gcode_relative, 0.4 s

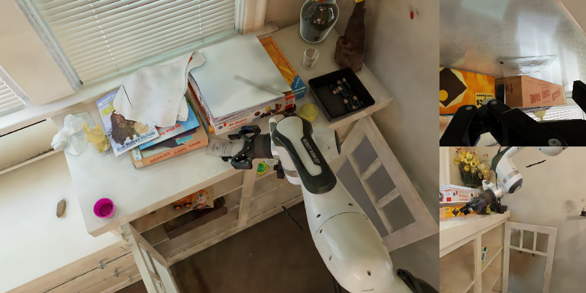R 803 131 37, 42 75 -52, -87 49 1, 77. Camera 353 269 979, 44 -11 -89, -25 -97 -1

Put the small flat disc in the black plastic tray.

G91 G1 X5.0 Y9.0 Z-8.6 A0.0 B0.0 C0.0 S76.6
